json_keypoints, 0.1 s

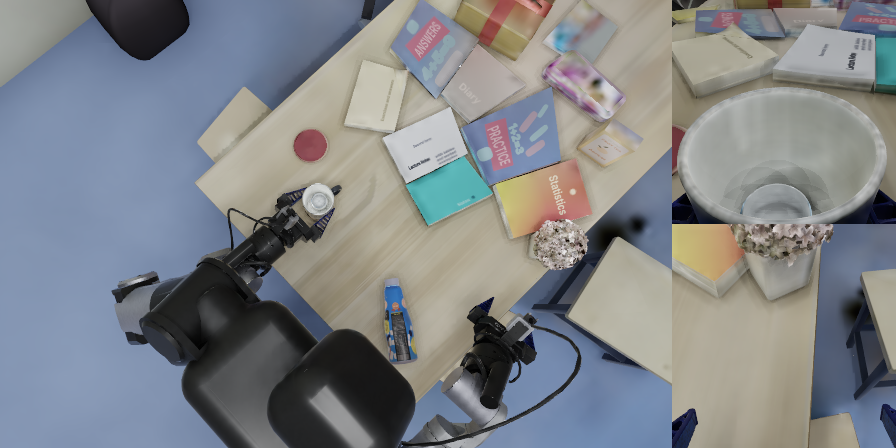R 429 -229 121, 78 10 -62, 13 -99 0, 103. L 306 284 58, 99 -2 -16, -2 -100 1, 77. Camera 154 71 1423, 10 10 -99, 72 -69 0
{"right": {"points": [335.5, -241.2, 195.1, 421.3, -167.5, 121.4, 437.3, -289.9, 121.1]}, "left": {"points": [188.1, 287.0, 76.9, 305.3, 235.7, 57.9, 307.6, 332.6, 57.2]}}

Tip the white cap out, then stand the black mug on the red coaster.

{"left": {"points": [188.1, 286.9, 77.0, 305.8, 256.0, 57.7, 307.1, 312.3, 57.4]}}
